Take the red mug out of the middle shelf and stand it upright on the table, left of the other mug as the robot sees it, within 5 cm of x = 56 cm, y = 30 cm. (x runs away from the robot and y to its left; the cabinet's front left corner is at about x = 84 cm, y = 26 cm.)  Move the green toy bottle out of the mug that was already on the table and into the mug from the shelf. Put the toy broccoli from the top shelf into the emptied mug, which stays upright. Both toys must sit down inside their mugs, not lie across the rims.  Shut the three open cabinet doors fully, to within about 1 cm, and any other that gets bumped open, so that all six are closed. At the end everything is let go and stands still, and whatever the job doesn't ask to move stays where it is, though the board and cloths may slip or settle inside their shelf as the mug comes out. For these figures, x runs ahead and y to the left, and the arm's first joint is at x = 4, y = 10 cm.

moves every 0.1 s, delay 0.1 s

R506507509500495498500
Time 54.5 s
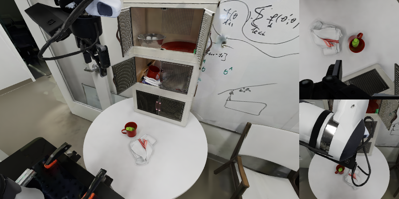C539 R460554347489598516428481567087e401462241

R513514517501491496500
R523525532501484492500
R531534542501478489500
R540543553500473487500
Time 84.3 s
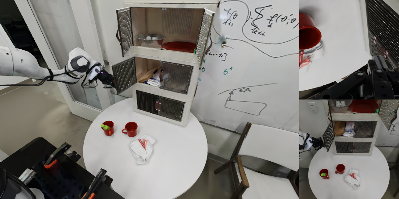C539 R453631439566575498554455571000e368543334

R541485489493485485500
R538489481489474485500
R537491477486468485500e482486489
R537491474485466485500e487481492
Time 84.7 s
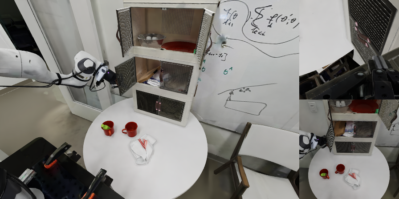C539 R466629438575566505536454581000e370545335

R538491477483465487500
R537490481482466490500
R536490489482466491500
R537491497482466492500
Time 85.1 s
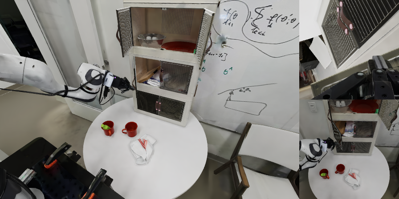C539 R482629433580554527491467594000e371545336

R536492506482466493500
R535493512481466493500
R532492519482467493500
R529492525483467493500
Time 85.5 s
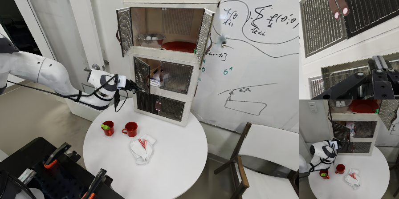C539 R493629434574552542459485590000e381544341

R522492529487474496500
R518493531491481498500
R509493528495489500500
R502493526497494501500
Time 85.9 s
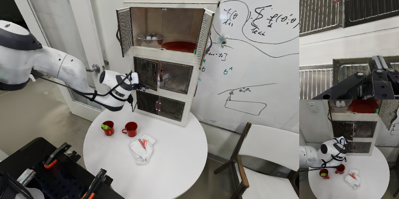C539 R504629440566553553437500578000e397542346

R497494522498497501500
R495495519
R496496513
R497497509
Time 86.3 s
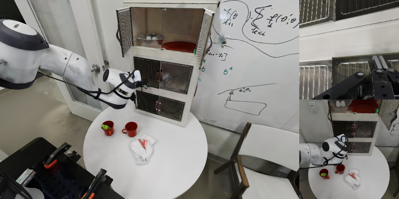C539 R504628444564553555435500576000e401541347

R498497506
R498497506
R498497506
R498496505
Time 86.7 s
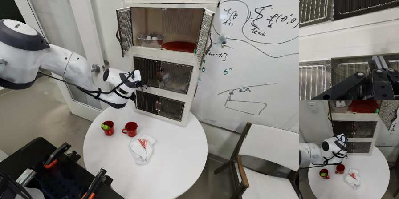C539 R504628445564554555435500576000e402541347

R498495504
R498495504
R499496504
R499496504
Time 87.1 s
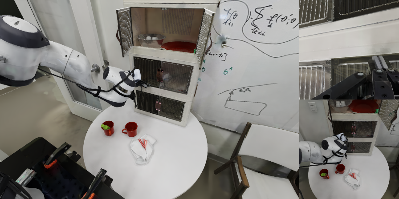C539 R504628445564556553435501576000e402539347

R499496504
R499496504
R499496504
R499496504
R499496504
R499496504
R499496504
R494495494
R489494484
R489483466501497498540
R491473448499497497540
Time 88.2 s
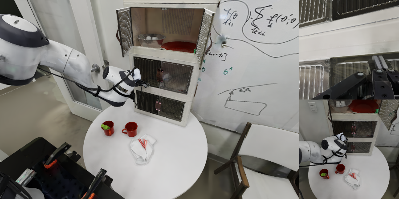C539 R503627445563555555434500575002e402538347

R505457433496497494537
R517443426494497493527
R528431432493497492518e495438489
R535424439492498493508e506431487
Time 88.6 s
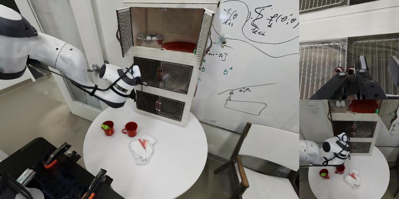C539 R505615433563553557430506571036e398530346

R537422451492499493500
R538421460492500494500
R540422470492501494500e523429476
R543425476492502494500e526432472
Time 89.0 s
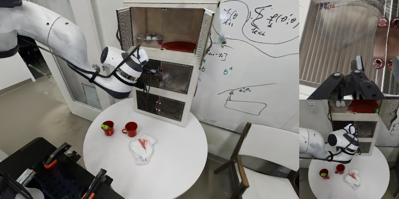C539 R520588422567551555430519568040e404510341

R544427483492504494500
R546428490493504494500
R551434502493506494500
R556440511493508493500
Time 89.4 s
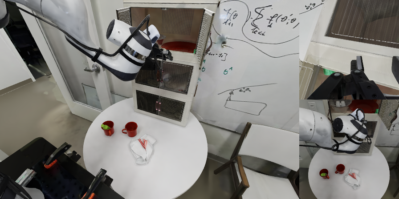C539 R533567420572549549433529569040e412495335

R560462524492513491500
R561481535490516489500
R554507540488519488500
R548527543487520487500
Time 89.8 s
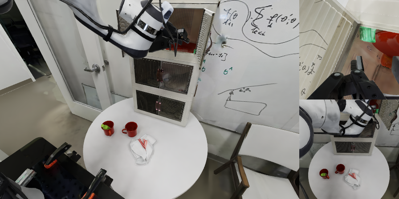C539 R553548424582545535446541574040e423491331

R538539538488518488500
R530545535490516489500
R519543526493510493500
R510537519496505495500
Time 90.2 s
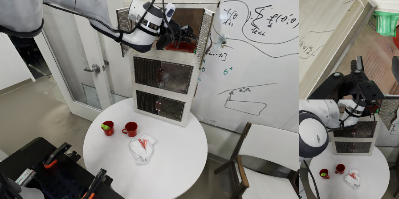C539 R564549432591539514465554577040e430503337

R503532513498502498500
R499528508
R497527506
R495529505
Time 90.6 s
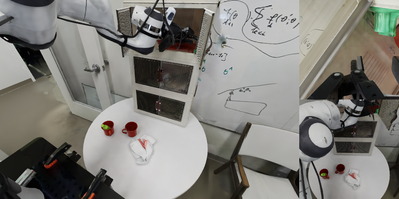C539 R567551435593535511469556577040e434510340

R495528504
R496522503
R497512501
R498502500
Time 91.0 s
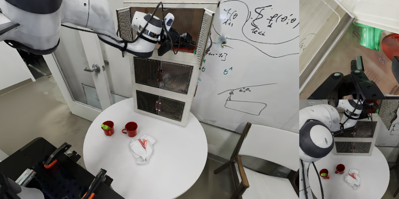C539 R566559437592537510469557576040e434514341

R500495498
R500493498
R500495497
R499497498
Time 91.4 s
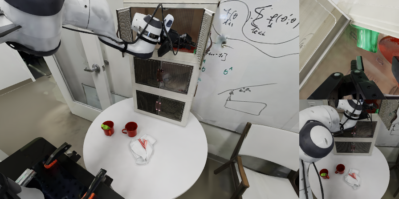C539 R566558437593536510469557576040e434515341

R498499498
R498500498
R498501498
R499501497
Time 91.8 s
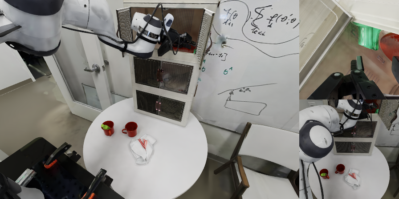C539 R566558437593536510470557576040e434515341

R499501497
R499501497
R499500498
hold
hold
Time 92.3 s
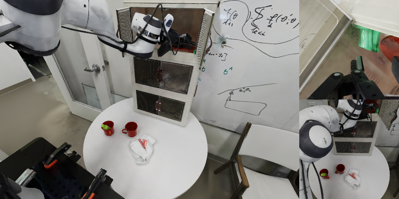C539 R566558436593536510470557576040e433514341

hold
hold
hold
hold
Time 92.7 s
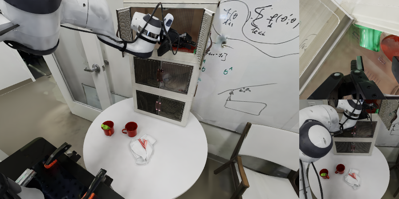C539 R566558436593536510470557577040e433514341

hold
R504502501501500500500
R509504501502501501500
R512506501503502501500
R516507502504502502500
R516508504503502501500
R516508506503501501500
R516508507
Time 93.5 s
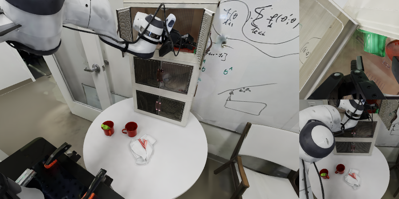C539 R569559434592537509470554578040e435514341

R515509508
R515510507501501501500
R513510506
R511509505500501501500
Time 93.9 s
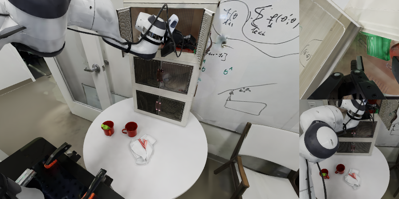C539 R571560434592538508471553580040e438516340

R509509504
R508509503
R507509502
R506509502
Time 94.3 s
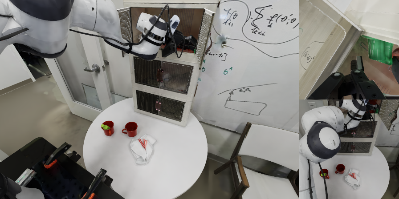C539 R572560433592538508471553580040e439516340

R506508503
R506508503
R506508503
R506508503
R506508503
R505506504
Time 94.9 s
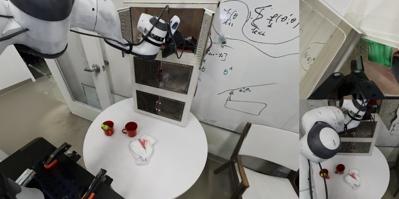C539 R572562433592539508471553580040e439517340

R505504504
R504501503
R502501501
hold
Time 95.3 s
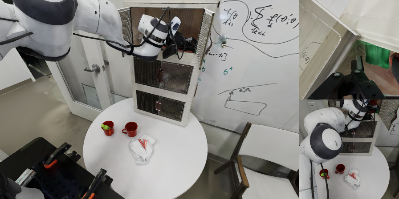C539 R574562434592539508471553580040e441519340

hold
hold
R499501499
R499501499
hold
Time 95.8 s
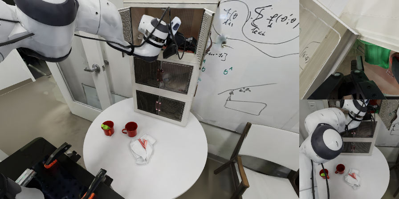C539 R574562434592538508471553580040e441519340

hold
hold
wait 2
R499501499500500501460
R499501499500500501460
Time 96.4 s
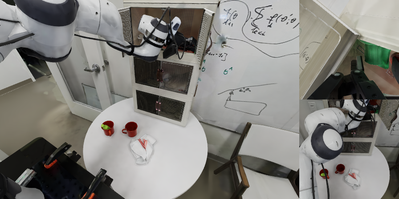C539 R574562434592539508471553580037e441519340

R499501499500500501463
R499501499500500501470
R499500499500500501470
R499500499500500501470
